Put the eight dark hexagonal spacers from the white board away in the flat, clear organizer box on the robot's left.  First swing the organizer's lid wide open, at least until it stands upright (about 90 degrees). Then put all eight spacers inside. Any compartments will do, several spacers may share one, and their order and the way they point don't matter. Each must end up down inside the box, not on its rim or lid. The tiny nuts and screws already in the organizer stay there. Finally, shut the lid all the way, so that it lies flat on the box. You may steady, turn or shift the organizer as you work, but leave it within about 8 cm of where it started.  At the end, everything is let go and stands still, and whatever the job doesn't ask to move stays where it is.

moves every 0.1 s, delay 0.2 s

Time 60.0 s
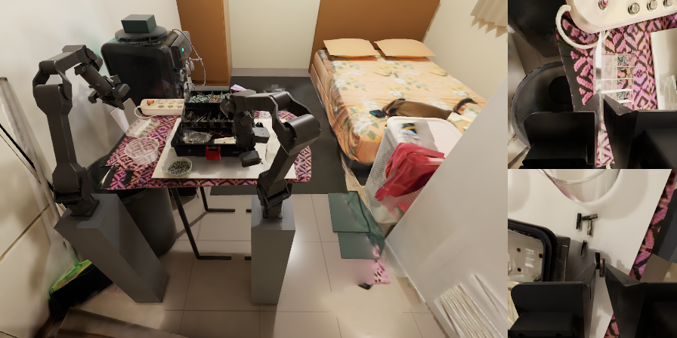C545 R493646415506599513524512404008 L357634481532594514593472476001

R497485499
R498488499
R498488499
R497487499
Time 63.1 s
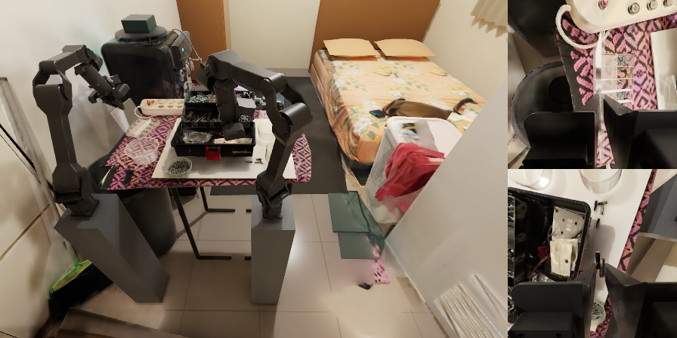C545 R481620416506599515525513404008 L357634481532594514593472476001

R479499520504485501492
R475499523505482501492
R471500525506480501492
R468500527506479500492
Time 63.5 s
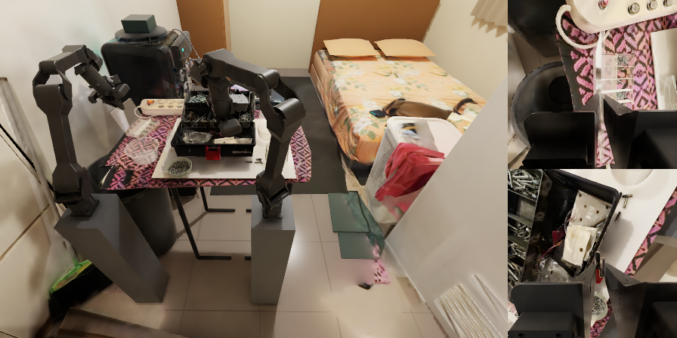C545 R473620423502598520542517411008 L357634481532594514593472476001

R465501529507478500492
R462500531509476500492
R460501532510474499492
R458502532511473498492
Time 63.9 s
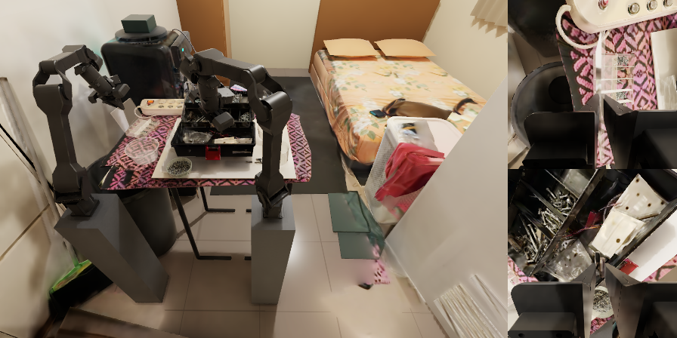C545 R460621434494596527566525429008 L357634481532594514593472476001

R457503533512473498492
R455504532513473497492
R454504532514472497492
R453504531515472496492
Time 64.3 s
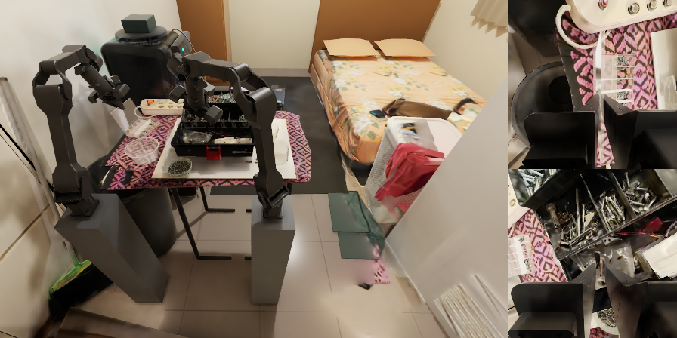C545 R443623446483591537587531463008 L357634481532594514593472476001

R454505529516473495492
R455506528517474495492
R455507526517475495492
R456508524517476494492
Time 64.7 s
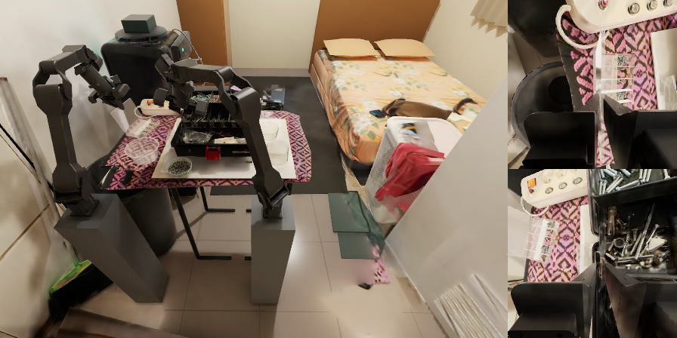C545 R425626458471584545595530505008 L357634481532594514593472476001

R458507522518477493492
R460508520518478493492
R463508518518480494492
R465508516518481494492
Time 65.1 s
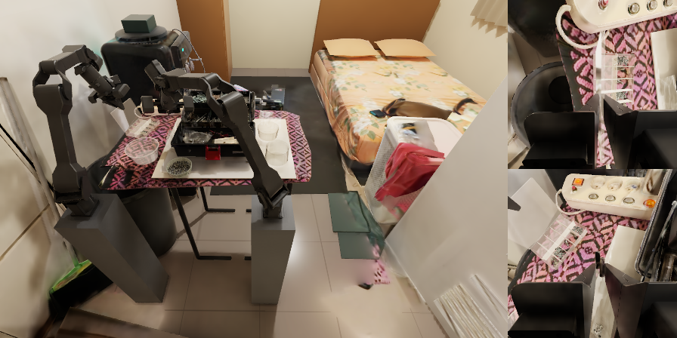C545 R407630467460576552589517543008 L357634481532594514593472476001

R467508514517482494492
R470507512516484494492
R474507509515487494492
R477506507514489495492
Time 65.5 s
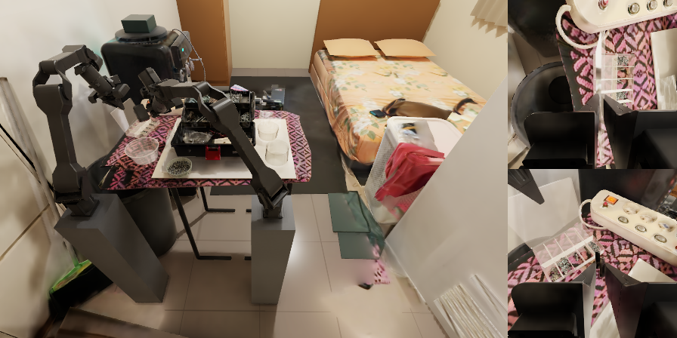C545 R394635473451567556574498567008 L357634481532594514593472476001

R480506506512490495492
R484505505510491496492
R487504503508493497492
R491504502506496498492
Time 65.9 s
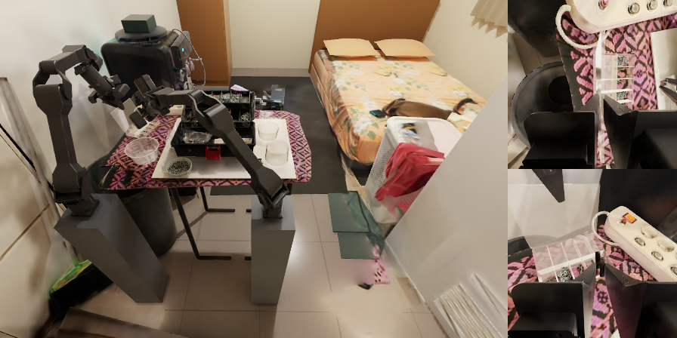C545 R385638476446560559562481576008 L357634481532594514593472476001

R494501501504498499492
R498500501
hold
hold
